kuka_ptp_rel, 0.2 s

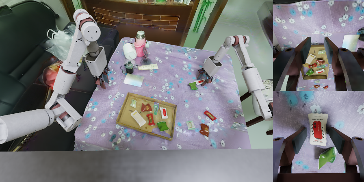R joints 150 -61 -121 -54 42 104 79, 649 -455 12, 0 1 -100, -96 -27 0, 51. L joints -125 -103 132 -109 -24 141 -134, 498 145 198, 1 -1 -100, 95 -30 1, 30. Torso joints 502. Base. Head 0 57. Camera 117 1 716, 54 -2 -84, -1 -100 1

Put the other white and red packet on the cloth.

R: PTP_REL {A1 0.08, A2 0.02, A3 -0.02, A4 -0.01, A5 0.02, A6 -0.06, A7 0.00}
R: GRIP(46.4)
L: GRIP(30.4)
